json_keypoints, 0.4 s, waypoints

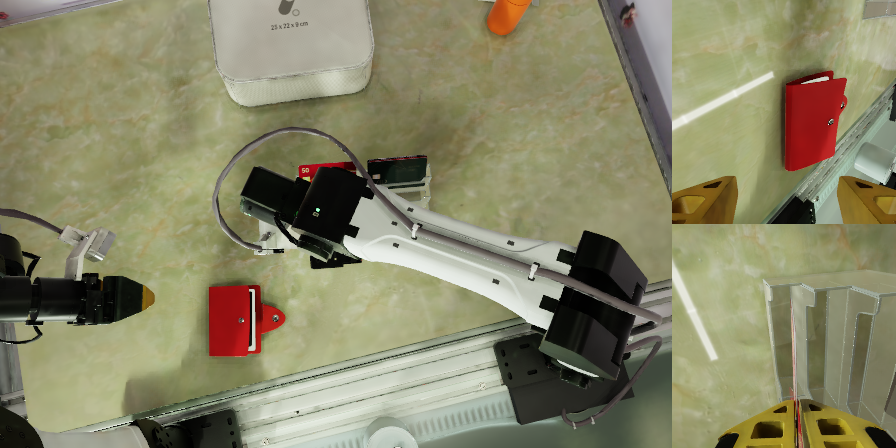R 251 -5 99, 9 -4 -100, 98 -16 9, 1. L 222 293 86, -15 -70 -70, -13 -68 72, 50. Camera 144 17 808, 16 -4 -99, -23 -97 0
{"right": {"points": [240.0, -0.4, 218.7, 240.7, -3.1, 98.2, 260.9, -6.4, 100.2]}, "left": {"points": [240.5, 377.2, 169.5, 217.3, 269.2, 111.0, 226.6, 316.7, 61.0]}}

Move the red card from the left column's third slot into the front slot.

{"right": {"points": [240.1, -3.0, 208.0, 241.1, -6.4, 87.6, 260.7, -9.6, 89.6]}, "left": {"points": [240.7, 377.2, 169.6, 217.1, 269.2, 111.2, 226.5, 317.1, 60.9]}}
